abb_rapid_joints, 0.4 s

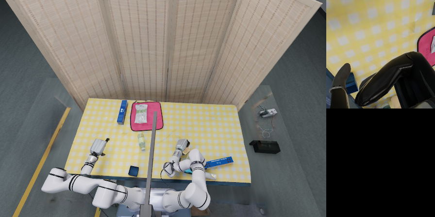R joints 66 -111 16 -89 2 103 -83, 391 -205 72, -2 -26 -97, 100 -4 -1, 83, tips -18 79 136, -25 150 137, -30 87 92, -42 91 72, -59 88 68. L joints -12 -62 2 -99 87 79 21, 323 370 190, 28 -34 -90, 92 -17 35, 95, tips 11 69 138, 22 153 139, 32 81 94, 39 80 74, 53 87 60. Camera -103 -29 1418, 54 1 -84, 6 -100 3
T_ROB_R: MoveAbsJ [66.4,-110.7,15.7,-89.4,2.3,103.4,-82.8], vmax, fine, tool0;
T_ROB_R: g_MoveTo 83.2;
T_ROB_R: Set_thumb [-17.5,79.5,135.8];
T_ROB_R: Set_index [-24.7,149.9,137.2];
T_ROB_R: Set_middle [-29.9,86.7,92.0];
T_ROB_R: Set_ring [-41.7,91.5,71.5];
T_ROB_R: Set_little [-59.0,88.1,68.2];
T_ROB_L: MoveAbsJ [-12.4,-62.4,1.6,-98.8,86.6,78.7,20.9], vmax, fine, tool0;
T_ROB_L: g_MoveTo 94.7;
T_ROB_L: Set_thumb [10.6,68.7,137.7];
T_ROB_L: Set_index [22.3,152.5,138.8];
T_ROB_L: Set_middle [31.9,81.5,93.9];
T_ROB_L: Set_ring [38.8,80.3,74.0];
T_ROB_L: Set_little [53.1,87.1,59.8];

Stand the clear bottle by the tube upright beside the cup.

T_ROB_R: MoveAbsJ [68.2,-104.8,20.0,-97.7,5.1,107.3,-85.5], vmax, fine, tool0;
T_ROB_R: g_MoveTo 89.0;
T_ROB_R: Set_thumb [-17.5,80.2,135.4];
T_ROB_R: Set_index [-24.7,149.2,137.3];
T_ROB_L: MoveAbsJ [-22.2,-63.9,1.5,-102.9,83.1,69.1,36.8], vmax, fine, tool0;
T_ROB_L: g_MoveTo 88.7;
T_ROB_L: Set_thumb [10.5,70.1,137.1];
T_ROB_L: Set_index [22.6,151.2,139.1];
